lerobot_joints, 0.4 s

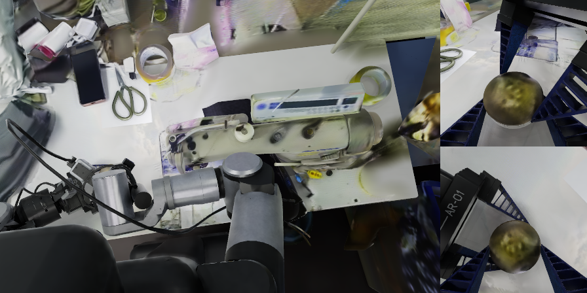R joints -48 -19 75 -110 158 -80 136, 249 91 43, 30 35 -89, 76 -65 0, 76. L joints 2 45 -34 -86 -43 -40 34, 251 96 24, 34 -88 -32, -93 -36 0, 75. Camera 157 -200 973, 15 -2 -99, -12 -99 0
{"right_j1.pos": -48.2, "right_j2.pos": -18.7, "right_j3.pos": 74.9, "right_j4.pos": -110.4, "right_j5.pos": 157.8, "right_j6.pos": -79.6, "right_j7.pos": 135.8, "right_grip.pos": 73, "left_j1.pos": 2.3, "left_j2.pos": 44.9, "left_j3.pos": -34.3, "left_j4.pos": -86.4, "left_j5.pos": -43.2, "left_j6.pos": -40.2, "left_j7.pos": 33.8, "left_grip.pos": 73}

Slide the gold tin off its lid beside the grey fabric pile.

{"right_j1.pos": -49.9, "right_j2.pos": -19.2, "right_j3.pos": 75.0, "right_j4.pos": -111.9, "right_j5.pos": 156.6, "right_j6.pos": -80.2, "right_j7.pos": 136.8, "right_grip.pos": 55, "left_j1.pos": 2.4, "left_j2.pos": 45.0, "left_j3.pos": -34.3, "left_j4.pos": -86.4, "left_j5.pos": -43.2, "left_j6.pos": -39.8, "left_j7.pos": 33.7, "left_grip.pos": 55}
